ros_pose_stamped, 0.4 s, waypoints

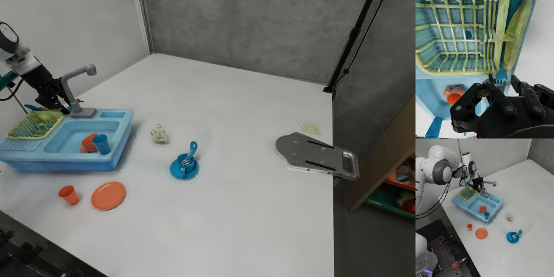R 613 374 121, 17 -25 -95, 92 39 6, 44. Camera 218 -364 564, 68 29 -67, 39 -92 1
pose: {position: {x: 0.6132, y: 0.3739, z: 0.1209}, orientation: {x: 0.550, y: 0.821, z: -0.057, w: 0.141}}
gripper: {position: 0.0441}

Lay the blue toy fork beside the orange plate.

pose: {position: {x: 0.6120, y: 0.3752, z: 0.1190}, orientation: {x: 0.549, y: 0.822, z: -0.057, w: 0.141}}
gripper: {position: 0.0042}
